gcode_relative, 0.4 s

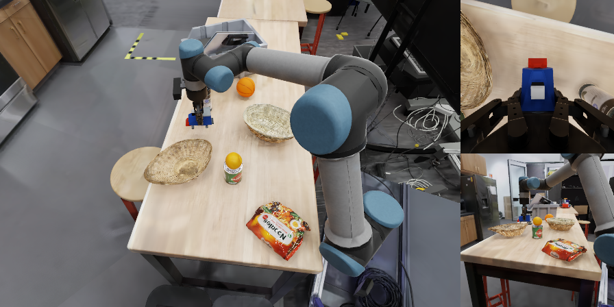R 665 -172 84, 0 1 -100, 46 -89 -1, 45. Camera 291 444 788, 22 -56 -80, -93 -37 0

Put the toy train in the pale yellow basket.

G91 G1 X0.5 Y-0.3 Z23.4 A0.0 B0.0 C0.0 S5.0
